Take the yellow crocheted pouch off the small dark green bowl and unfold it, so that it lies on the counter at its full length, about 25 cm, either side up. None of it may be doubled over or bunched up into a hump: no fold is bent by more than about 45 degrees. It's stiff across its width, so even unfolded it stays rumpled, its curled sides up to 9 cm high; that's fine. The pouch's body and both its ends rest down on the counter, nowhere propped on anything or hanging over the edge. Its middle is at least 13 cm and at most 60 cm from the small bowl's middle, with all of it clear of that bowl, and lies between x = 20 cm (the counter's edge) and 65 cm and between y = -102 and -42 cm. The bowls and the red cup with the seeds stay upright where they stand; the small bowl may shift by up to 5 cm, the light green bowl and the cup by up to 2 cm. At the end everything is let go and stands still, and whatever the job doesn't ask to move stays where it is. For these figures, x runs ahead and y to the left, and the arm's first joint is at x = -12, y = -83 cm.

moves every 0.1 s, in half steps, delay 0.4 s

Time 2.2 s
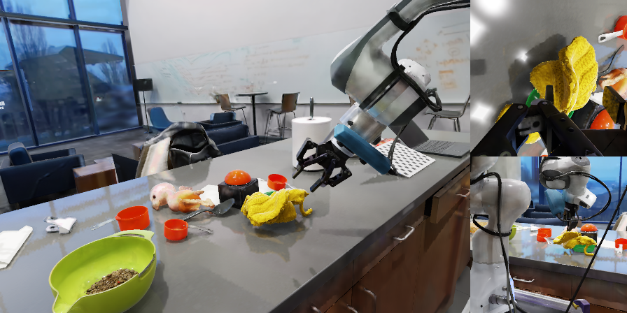C515 R537566421436575518425434507057e620453324

R500502526502506506500
R502498521
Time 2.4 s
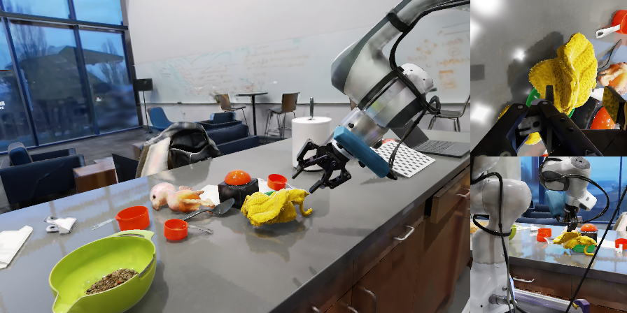C515 R537567421435573520427432509057e621453325

R501496517
R502496514
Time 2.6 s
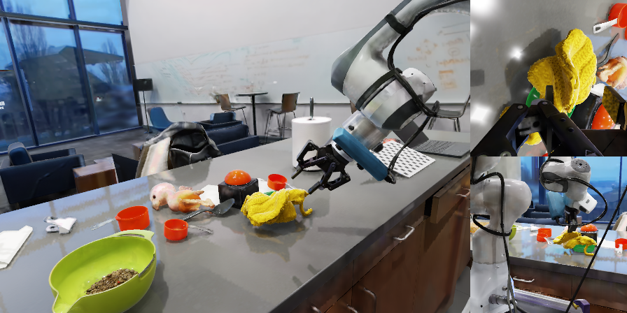C515 R537568423433571522430429513057e622453328

R502496514
R503498512
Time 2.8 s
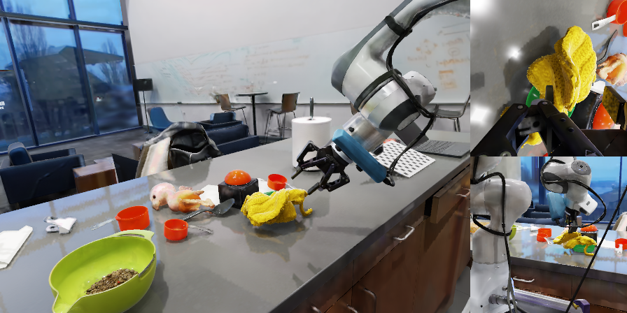C515 R537568424432570523432428515057e622454330

R501500508
R502500504
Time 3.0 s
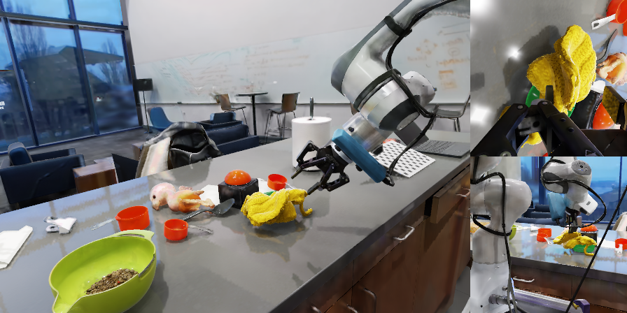C515 R537568424432569523432428515057e622454330

hold
hold
